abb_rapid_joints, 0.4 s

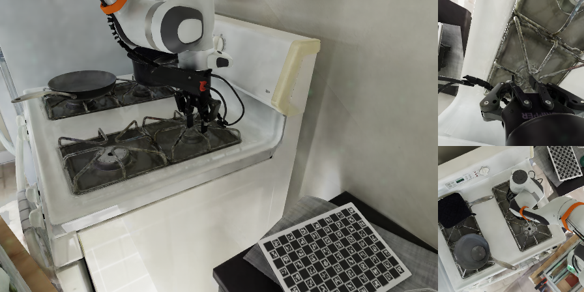R joints 1 18 2 -123 -2 142 -4, 574 26 33, 0 0 -100, -13 99 0, 46. Camera 70 -466 410, 66 53 -53, 65 -76 4
MoveAbsJ [0.7,17.9,1.9,-122.7,-1.9,141.6,-3.7], vmax, fine, tool0;
g_MoveTo 45.8;

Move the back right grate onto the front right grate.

MoveAbsJ [0.7,17.9,1.9,-122.7,-1.9,141.6,-3.6], vmax, fine, tool0;
g_MoveTo 6.3;
